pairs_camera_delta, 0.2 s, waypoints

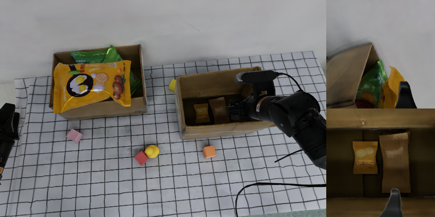R 235 -6 594, 0 -4 100, 100 -10 0, 67. L -390 11 530, 2 -88 48, 36 -44 -82, 42. Camera 759, 1 -36 -93

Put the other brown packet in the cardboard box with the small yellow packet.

R: position x=+1 y=+2 z=-9 rotation rx=+2.0 ry=-0.8 rz=+0.3 grip=+1 | L: position x=+0 y=+0 z=+0 rotation rx=+0.1 ry=+0.0 rz=+0.1 grip=+1
